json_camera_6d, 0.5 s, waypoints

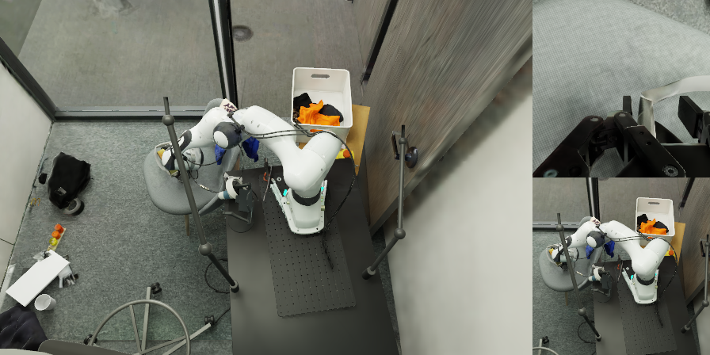R -500 -33 1912, -48 48 74, -57 -81 15, 44. Camera 1586, 0 -45 -89
{"arm": {"position": [-0.500, -0.033, 1.912], "rotation": [-0.670, 0.345, -0.657, -0.568, -0.808, 0.155], "gripper": 0.044}}

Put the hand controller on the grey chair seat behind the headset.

{"arm": {"position": [-0.475, -0.044, 1.883], "rotation": [-0.679, 0.336, -0.653, -0.551, -0.820, 0.152], "gripper": 0.048}}
